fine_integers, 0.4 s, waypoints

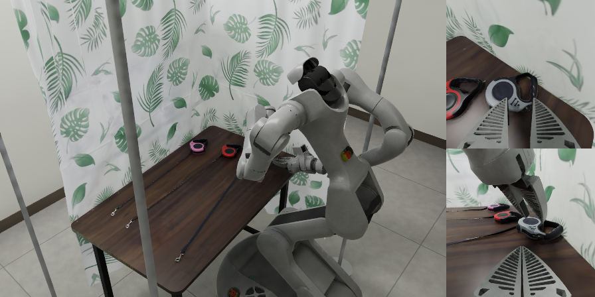R 247 -252 40, 92 -13 -38, -14 -99 0, 0. L 335 -295 84, 31 -50 -81, -79 -61 7, 47. Camera -562 1275 1283, 49 -66 -56, -81 -59 0
24744,-25207,3991,25390,-1784,17096,0,33456,-29473,8355,24420,-11739,7431,4677

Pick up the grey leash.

24740,-25212,3992,25392,-1790,17096,0,31629,-33657,7436,24250,-13514,6893,3786
